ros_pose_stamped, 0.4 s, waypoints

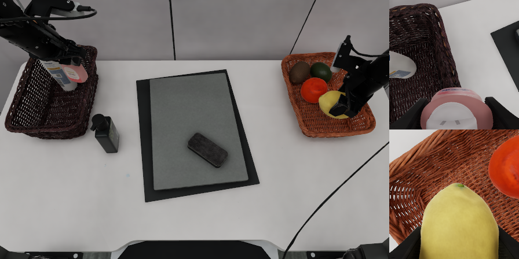R 395 -373 116, 9 19 -98, 88 -47 -1, 54. L 459 304 217, 41 -10 -91, -24 -97 0, 47. Camera -3 2 688, 49 0 -87, 0 -100 0
right_pose: {position: {x: 0.3950, y: -0.3729, z: 0.1164}, orientation: {x: -0.853, y: -0.511, z: -0.086, w: 0.057}}
right_gripper: {position: 0.0540}
left_pose: {position: {x: 0.4588, y: 0.3038, z: 0.2166}, orientation: {x: 0.970, y: -0.119, z: 0.212, w: 0.024}}
left_gripper: {position: 0.0473}

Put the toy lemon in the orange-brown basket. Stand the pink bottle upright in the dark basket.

right_pose: {position: {x: 0.4068, y: -0.3817, z: 0.0595}, orientation: {x: -0.862, y: -0.496, z: -0.091, w: 0.053}}
right_gripper: {position: 0.0139}
left_pose: {position: {x: 0.4718, y: 0.3654, z: 0.1877}, orientation: {x: 0.977, y: -0.029, z: 0.209, w: 0.006}}
left_gripper: {position: 0.0040}
